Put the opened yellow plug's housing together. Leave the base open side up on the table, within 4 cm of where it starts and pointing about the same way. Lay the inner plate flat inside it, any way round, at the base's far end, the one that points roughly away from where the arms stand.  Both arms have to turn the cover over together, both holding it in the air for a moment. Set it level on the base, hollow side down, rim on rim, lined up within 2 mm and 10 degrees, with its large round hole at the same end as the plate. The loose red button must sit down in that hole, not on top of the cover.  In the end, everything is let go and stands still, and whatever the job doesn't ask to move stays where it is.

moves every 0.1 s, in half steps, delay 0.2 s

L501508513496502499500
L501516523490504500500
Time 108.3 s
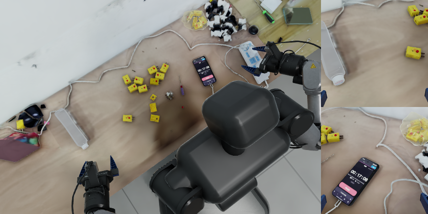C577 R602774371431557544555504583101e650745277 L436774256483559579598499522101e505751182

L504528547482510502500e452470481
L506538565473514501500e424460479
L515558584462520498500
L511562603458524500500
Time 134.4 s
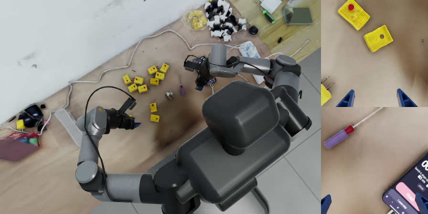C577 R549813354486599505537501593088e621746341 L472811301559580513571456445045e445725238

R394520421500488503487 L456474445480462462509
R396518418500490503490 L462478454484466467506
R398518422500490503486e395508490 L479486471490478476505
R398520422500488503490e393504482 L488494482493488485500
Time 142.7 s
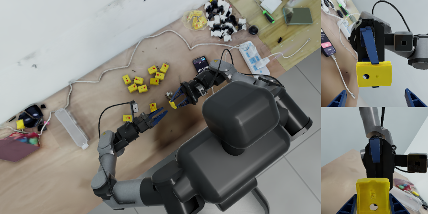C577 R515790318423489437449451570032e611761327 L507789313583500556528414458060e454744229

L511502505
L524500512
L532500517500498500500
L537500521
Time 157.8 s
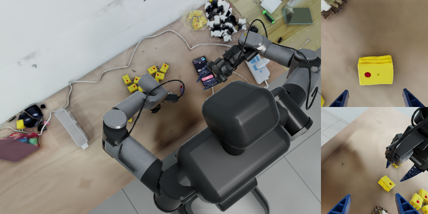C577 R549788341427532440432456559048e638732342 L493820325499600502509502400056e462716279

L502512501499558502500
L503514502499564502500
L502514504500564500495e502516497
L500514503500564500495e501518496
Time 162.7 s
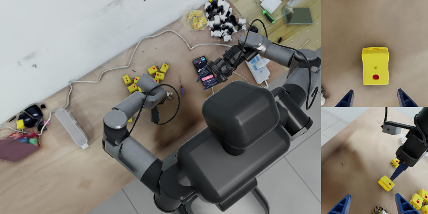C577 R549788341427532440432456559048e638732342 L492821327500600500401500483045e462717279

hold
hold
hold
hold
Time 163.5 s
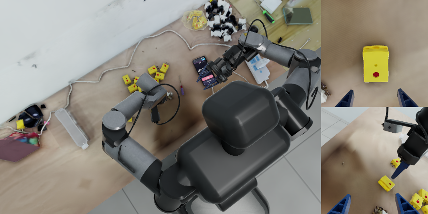C577 R549788341427532440432456559048e638732342 L492820327500600500401500483045e461717279

hold
hold
hold
hold
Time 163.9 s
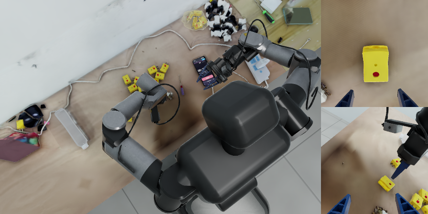C577 R549788341427532440432456559048e638732342 L492820327500600500401500483045e461717279

hold
hold
hold
hold
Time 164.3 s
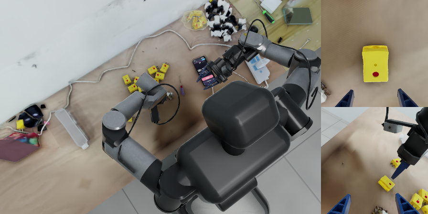C577 R549788341427532440432456559048e638732342 L491820327500600500401500483045e461717279

done
